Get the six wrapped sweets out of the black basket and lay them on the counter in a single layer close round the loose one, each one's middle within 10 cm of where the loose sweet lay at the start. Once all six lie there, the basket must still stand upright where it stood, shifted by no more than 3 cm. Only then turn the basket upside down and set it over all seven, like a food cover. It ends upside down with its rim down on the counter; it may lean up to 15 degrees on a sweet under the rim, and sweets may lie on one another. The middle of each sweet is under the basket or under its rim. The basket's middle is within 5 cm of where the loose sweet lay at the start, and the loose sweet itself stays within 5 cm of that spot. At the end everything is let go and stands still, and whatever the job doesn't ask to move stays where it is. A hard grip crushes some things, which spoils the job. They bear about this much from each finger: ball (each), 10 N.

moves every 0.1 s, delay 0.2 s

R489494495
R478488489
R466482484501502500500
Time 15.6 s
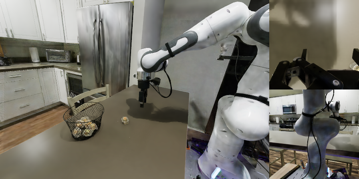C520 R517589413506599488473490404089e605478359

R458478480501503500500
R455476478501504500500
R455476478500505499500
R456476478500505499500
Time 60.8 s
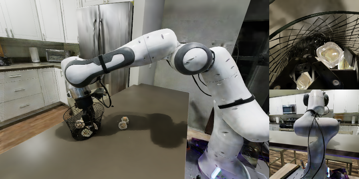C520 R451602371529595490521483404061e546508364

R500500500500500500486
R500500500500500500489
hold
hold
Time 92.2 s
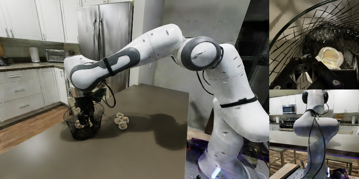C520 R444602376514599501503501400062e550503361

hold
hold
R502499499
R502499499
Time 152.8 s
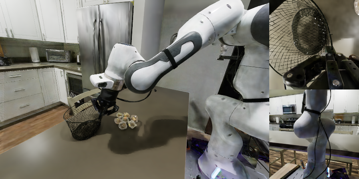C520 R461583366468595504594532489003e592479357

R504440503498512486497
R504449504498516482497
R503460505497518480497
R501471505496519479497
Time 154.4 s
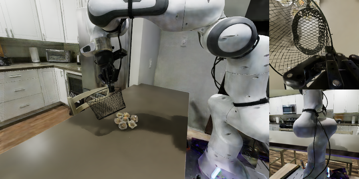C520 R475549371528591471572460443003e567489356

R501502510487518482497
R502503510487518482497
R503503509486518483497
R504502508485518483497
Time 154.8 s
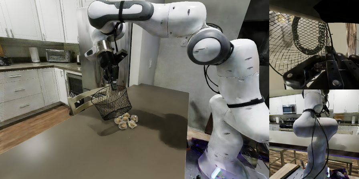C520 R477548373535581452555441441003e559495362

R505501508484518484497
R506500507483517484497
R506500507482517485497
R507500505481517485497
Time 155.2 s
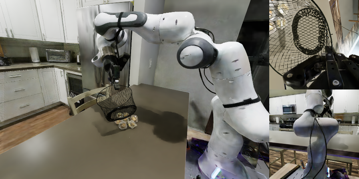C520 R480548376535568436539427444003e556498367

R508500504480517486497
R508500503479517487497
R508499503478517488497
R508499502477517488497
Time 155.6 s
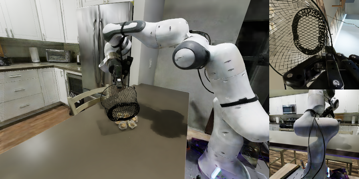C520 R482547379528550418522413455003e556500374

R509498501477518489497
R509499501476517490497
R509499500476517491497
R509505498476517493497
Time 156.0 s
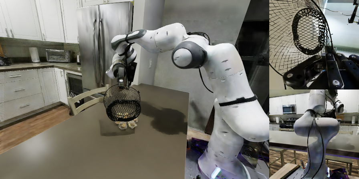C520 R484547381516530406510405471003e558500377

R508510497478515493497
R506512496481512494497
R503512496485510496497
R501511496488508497497
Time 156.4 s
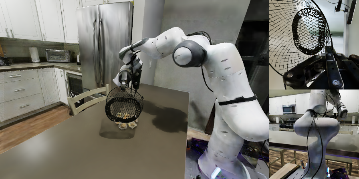C520 R485549383503512401504401488003e560499379

R499510496490507498497
R499510497491506498497
R498510498492505498497
R498511499492505499497
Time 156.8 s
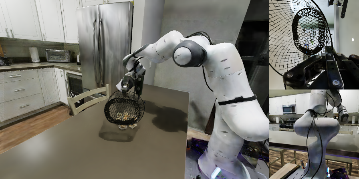C520 R487553382494498400502400502003e560499380

R497511500493505499497
R497509501494504498497
R497507501496502498497
R497506501497501498497
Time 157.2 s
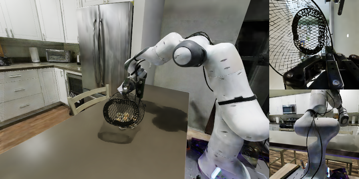C520 R487555381489493401503400507003e560499380

R497505501498500498497
R496505501498500498497
R497505501498500498497
R497505502498500498497
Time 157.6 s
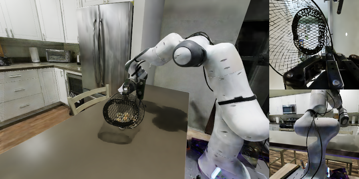C520 R487556381488491401503400509003e560499381

R498504502
R498502502
R498500501
R499498501
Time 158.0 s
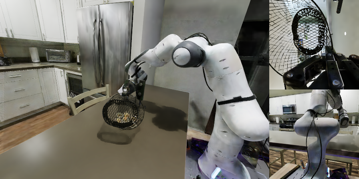C520 R487557381488490401503401510003e560500382

R499497501
R499498501
hold
hold
